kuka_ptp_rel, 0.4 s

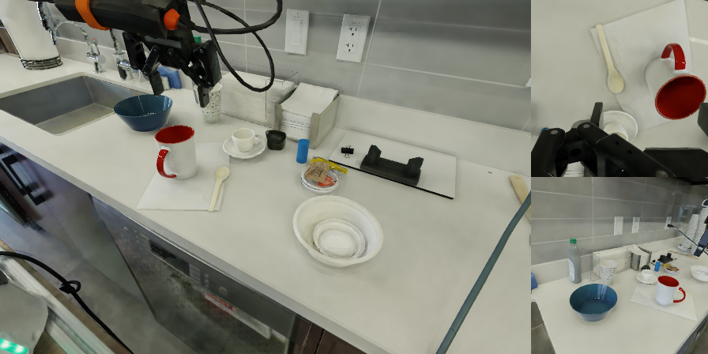R joints 1 -35 -17 -154 -2 128 -23, 376 -79 229, 14 11 -98, -21 98 8, 87. Camera 70 -431 411, 67 40 -62, 51 -86 1

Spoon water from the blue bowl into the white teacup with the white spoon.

PTP_REL {A1 1.77, A2 8.83, A3 -3.09, A4 -1.64, A5 -0.94, A6 9.29, A7 -7.41}
